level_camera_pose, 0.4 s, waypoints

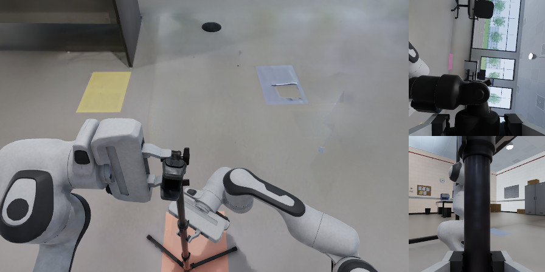R -54 846 282, -54 -2 -84, -84 -1 54, 22. L -66 405 257, 100 3 -2, 3 -99 10, 51. Camera 1288, 1 77 63, 100 -1 0
R486712320446498416416499554022 L484601314600503498503401510051

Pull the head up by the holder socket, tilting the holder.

R487712320446498416416500554000 L487601314600502499502400510052
